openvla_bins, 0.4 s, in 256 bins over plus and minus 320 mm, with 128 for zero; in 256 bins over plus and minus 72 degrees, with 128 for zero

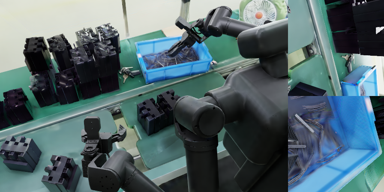R 149 -239 1428, -58 41 70, 20 -76 61, 23. L -150 121 1023, 1 -28 96, 100 -2 -1, 108. Camera 1031, 0 -63 -78

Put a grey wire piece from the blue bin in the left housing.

128 133 133 128 128 128 52 128 128 128 128 128 128 255
